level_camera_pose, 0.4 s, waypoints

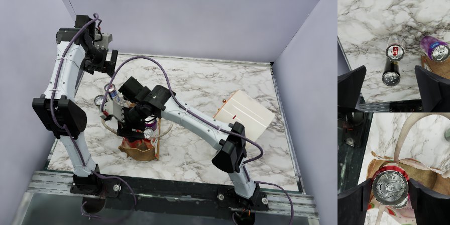R -142 662 279, -64 75 -18, -21 6 98, 66. L -274 630 541, 9 91 41, 98 0 -21, 90. Camera 855, 1 88 48, 100 -2 0
R465665320436575482479506598066 L432658385509591541598500479090

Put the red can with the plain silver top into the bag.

R464675318434572479476506597025
